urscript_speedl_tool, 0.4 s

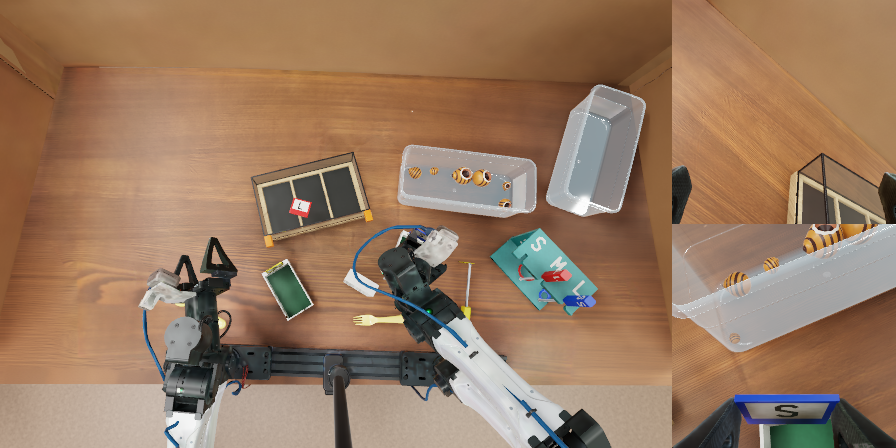R 193 752 123, 30 60 74, 87 16 -48, 42. L -274 687 82, -22 19 96, 77 -58 29, 94. Camera 862, 0 98 20, 100 0 0

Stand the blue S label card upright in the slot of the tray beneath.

speedl(in_tool([-0.023, -0.015, 0.033, 0.07, 0.20, -0.21]), a=5) # right
rq_move(171) # right
speedl(in_tool([0.000, 0.000, 0.000, 0.00, 0.00, 0.00]), a=5) # left
rq_move(0) # left
